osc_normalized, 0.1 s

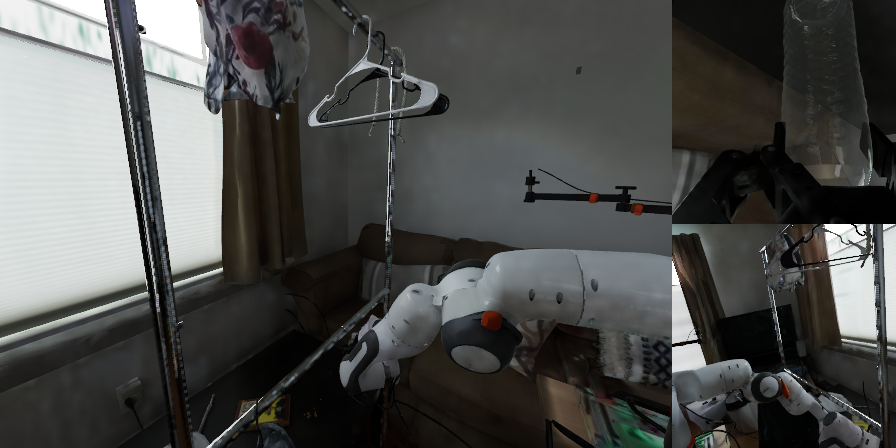R 733 -250 133, 55 -45 -70, 63 78 0, 55. Camera 271 507 807, 58 -79 -17, -81 -59 -1

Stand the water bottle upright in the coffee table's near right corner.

[0.000, 0.000, 0.000, 0.000, 0.000, 0.000, 0.51]
